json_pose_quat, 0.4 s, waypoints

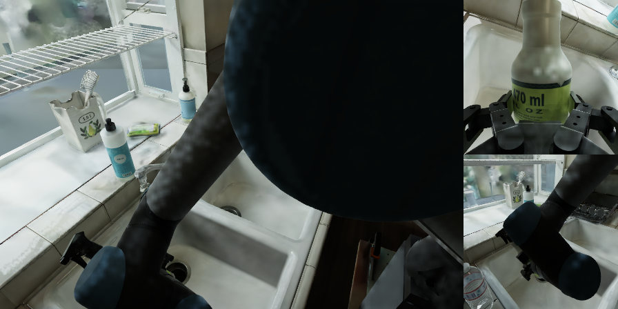R 571 228 79, 75 -26 -61, -1 -93 38, 64. Camera 240 399 672, 37 -69 -62, -88 -48 0
{"arm": {"position": [0.571, 0.228, 0.079], "rotation": [0.177, 0.894, 0.074, 0.405], "gripper": 0.064}}

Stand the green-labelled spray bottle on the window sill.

{"arm": {"position": [0.523, 0.262, 0.199], "rotation": [0.135, 0.826, 0.044, 0.545], "gripper": 0.040}}
